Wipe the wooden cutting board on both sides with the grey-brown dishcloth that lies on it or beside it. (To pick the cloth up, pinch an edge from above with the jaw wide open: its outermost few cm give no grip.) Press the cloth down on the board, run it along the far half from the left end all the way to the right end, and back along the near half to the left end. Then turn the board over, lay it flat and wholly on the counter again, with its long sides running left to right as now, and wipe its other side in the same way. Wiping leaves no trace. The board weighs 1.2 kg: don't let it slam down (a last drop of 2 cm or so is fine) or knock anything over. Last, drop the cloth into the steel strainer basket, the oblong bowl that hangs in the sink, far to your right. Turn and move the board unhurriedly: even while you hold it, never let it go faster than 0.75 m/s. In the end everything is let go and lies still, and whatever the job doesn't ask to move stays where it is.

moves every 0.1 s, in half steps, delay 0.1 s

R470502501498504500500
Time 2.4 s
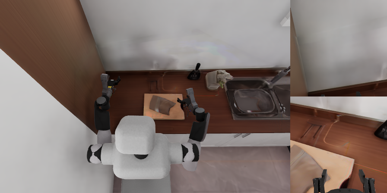C561 R569781401477558578596501528070e564773278 L436741428513523597599501487071e426772298

R440502503498506500500
R398500505498506500500
R379502504498510500500
R363500505498510502500
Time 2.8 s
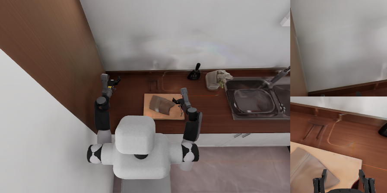C561 R554782402484560578598499521070e553774278 L436741428513523597599501487071e426772298

R361502505496510503500
R363510505496510503500
R365518504496510503500e419490496
R379548502494510503500e464494491
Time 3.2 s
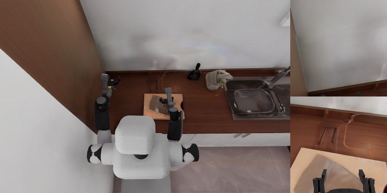C561 R530784404492562578599499511070e536774278 L436741428513523597599501487071e426772298

R395570500494508501500
R427572497494506499500
R449562496494504501500
R478534499
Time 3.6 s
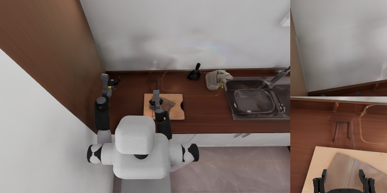C561 R515796404496564577600500505070e532773277 L436741428513523597599501487071e426772298

R490514498
hold
hold
hold
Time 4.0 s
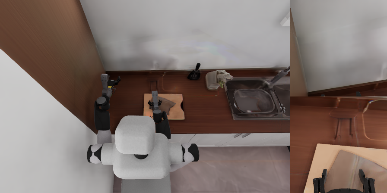C561 R513798404496565576600500505070e532773277 L436741428513523597599501487071e426772298

hold
R498506502
R497510505
R497512505500498500500
R499506504e538506510
R501508504e547508513
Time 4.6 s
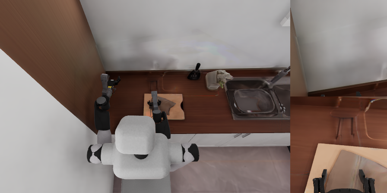C561 R512800404495565576600502505070e534774277 L436741428513523597599501487071e426772298

R503508508502498498500
R501510506502496498500
R500508502
R500508502e534504511
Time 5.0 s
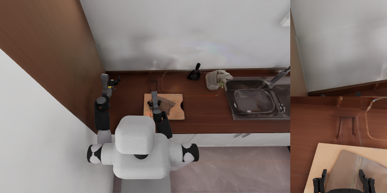C561 R512802405494564576600501507070e540775279 L436741428513523597599501487071e426772298

R498510502e538504512
R505510505
R503510504
R502512502
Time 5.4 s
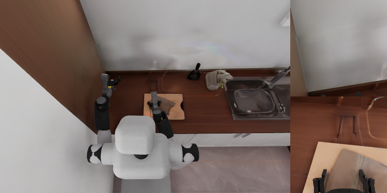C561 R512804405495564577600500507070e545775281 L436741428513523597599501487071e426772298

R500512500e532500509
R500512498e538500510
R504510501
R502510502
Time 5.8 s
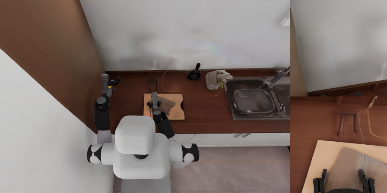C561 R512805405494564577600500507070e548775282 L436741428513523597599501487071e426772298

R502514500
R502516500e523498507
R500500500500500500500
R500500500
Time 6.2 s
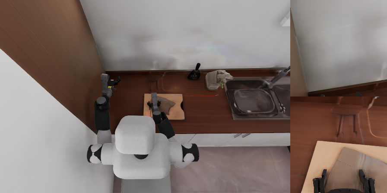C561 R512806406494563577600501507070e550775283 L436741428513523597599501487071e426772298

hold
hold
R500508500500500500460
R500514500500500500460
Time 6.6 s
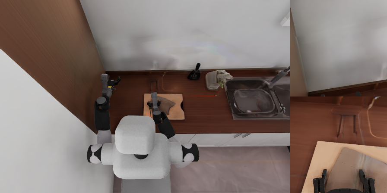C561 R512805406494563578600501506059e550775283 L436741428513523597599501487071e426772298

R499520496498500500460
R499518494496498501460
R497516492496498501472
R501516492496500499487
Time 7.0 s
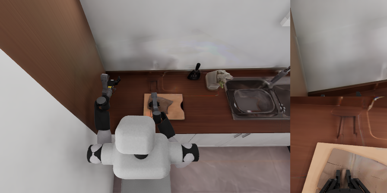C561 R512806407494562578600502506011e551775283 L436741428513523597599501487071e426772298

R501514494498500498489e510500502
R501514494498500498489e510500502
R501514494498498498490
R501512496
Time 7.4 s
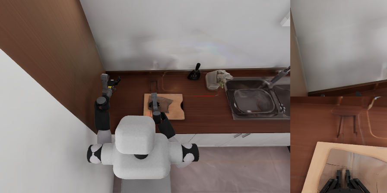C561 R512806406494562578600501506011e552775283 L436741428513523597599501487071e426772298

R501512496
R501512494
R503512493
R503512493
R497484496496488499490
R492456499495476497490
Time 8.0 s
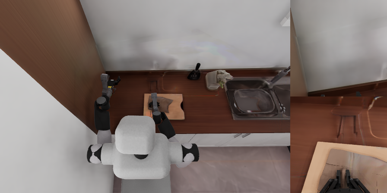C561 R510805405490564576599501513011e554774287 L436741428513523597599501487071e426772298

R456454527497464496490
R421462553499458496490
R423492550499462496490
R444510543502468498490
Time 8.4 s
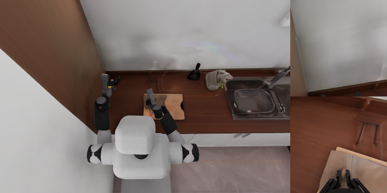C561 R498801411472565570593501536011e559772296 L436741428513523597599501487071e426772298

R475530524502480498490
R498534510501492496490
R504524501
R502508502
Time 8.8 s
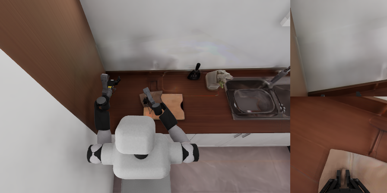C561 R494806414467565568590499544011e562770303 L436741428513523597599501487071e426772298

hold
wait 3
R532502499500506500490
R562502499500514500490
R577504498500516500490
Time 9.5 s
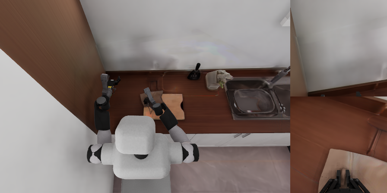C561 R500806415470565570591499541011e563770301 L436741428513523597599501487071e426772298

R574506495498516500490
R578508496500516500490
R576508494500516500490
R578508494498516500490
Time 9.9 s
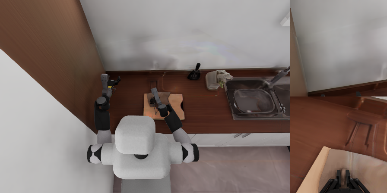C561 R516806414477564573595500530010e568771295 L436741428513523597599501487071e426772298

R578506494498516500490
R578506496498516498490
R576506494498516500490
R578508494500516500490
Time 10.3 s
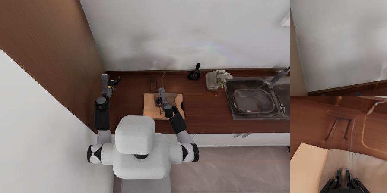C561 R528806414484565575598500521010e570770291 L436741428513523597599501487071e426772298

R578508494500516498490
R578508494498516498490
R578508494498516500490
R578508492498516500491e499502478
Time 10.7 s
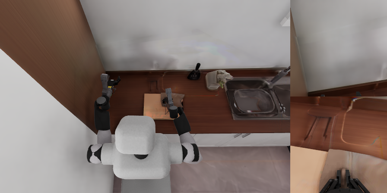C561 R545806414493564577600500509010e573770287 L436741428513523597599501487071e426772298

R578506492498516500491e497502478
R576506492498516500491
R572506493498516500491
R572506481498516500491
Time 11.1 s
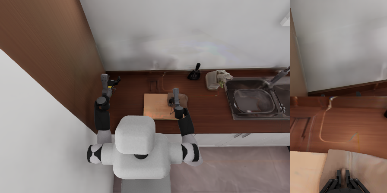C561 R559806413501564577600500499010e573770283 L436741428513523597599501487071e426772298

R572508467500516500491
R560508467500514500491
R531510449498508500491
R510508430
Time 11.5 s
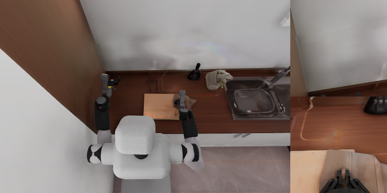C561 R568806408507563577600500491010e574769276 L436741428513523597599501487071e426772298

R500510421498504500491
R498508421e482492424
R496508420
R494506420496504503491
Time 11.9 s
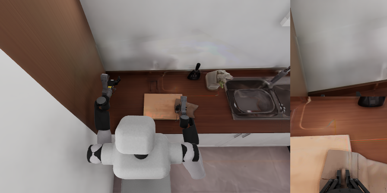C561 R568806393508563577599500490010e573767263 L436741428513523597599501487071e426772298

R470508438496496501491
R442506454498488500491
R438506467498486500491
R433508482496484503491
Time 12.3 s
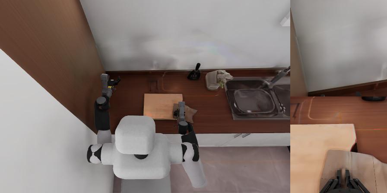C561 R561806384505564577600499494010e572765255 L436741428513523597599501487071e426772298

R426508493498480502491
R421508498498478500491
R420508496498480500491
R419508496496480503491
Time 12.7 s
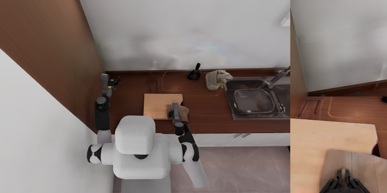C561 R547806384495563577600499507010e574765256 L436741428513523597599501487071e426772298

R420506496496480503491
R423506498498480500491
R421506498498478500491e491512520
R423506498498480500491e489512522
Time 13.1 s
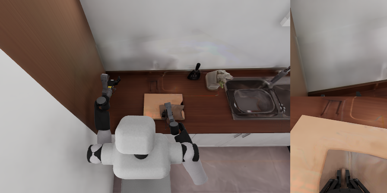C561 R532806384484564576598499521010e574766260 L436741428513523597599501487071e426772298

R423506498496482503491
R421506498496480501491
R425506497498480500491
R423506498498480500491
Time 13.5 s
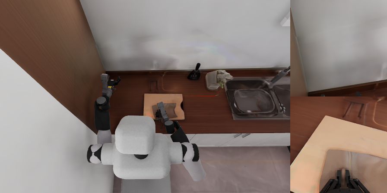C561 R516806385473564572594499535010e572769267 L436741428513523597599501487071e426772298

R421506498498480500491
R423506498498480502491
R425506497498480500491
R425506497498480500491
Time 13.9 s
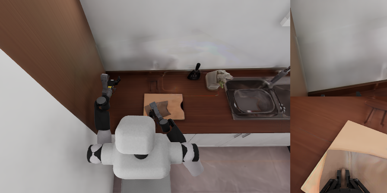C561 R503806385465563569589499546010e571770273 L436741428513523597599501487071e426772298

R427506497496482501491
R455506497498488500491e481508519
R479482497
R495460495
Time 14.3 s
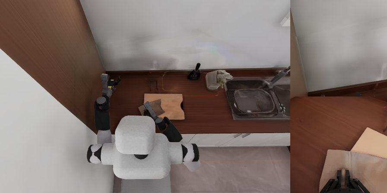C561 R494806385459564565584499554009e568772278 L436741428513523597599501487071e426772298

R498444500
R499440506
R499462506
R497482505
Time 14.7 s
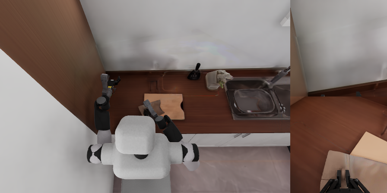C561 R494797384459565564584500554009e567772278 L436741428513523597599501487071e426772298

R498498502
R498500502
R500500500
R500500500
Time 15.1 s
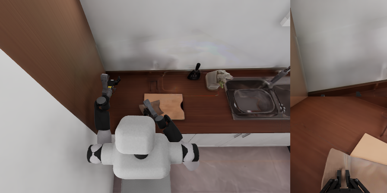C561 R494798385459564565584500554009e567772279 L436741428513523597599501487071e426772298

hold
hold
hold
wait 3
R509462509509500505491
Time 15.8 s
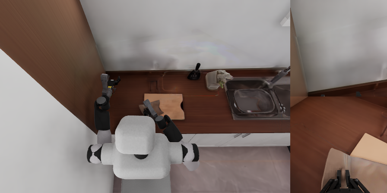C561 R494798385459564565584500554009e568772278 L436741428513523597599501487071e426772298

R519426519518500511491
R559412531522510513491
R595418538520520511491
R627452537511526504491
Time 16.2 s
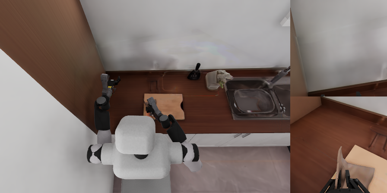C561 R504782390458551575588500548009e572770275 L436741428513523597599501487071e426772298

R641484535502530500491
R648500530500532498491
R648500528500532500491
R651502519500532500491
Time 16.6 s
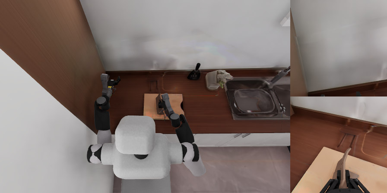C561 R536779397477550584596500526009e575768268 L436741428513523597599501487071e426772298

R652504515500532498492
R651504505498530498492
R650504501498530500492e489500479
R651504495500532500492e485502480
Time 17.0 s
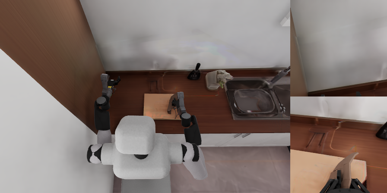C561 R565779399495550586600500506009e575767264 L436741428513523597599501487071e426772298

R652504489500534500492
R649502485500532500492
R651502483500532500492
R649508483498532500492
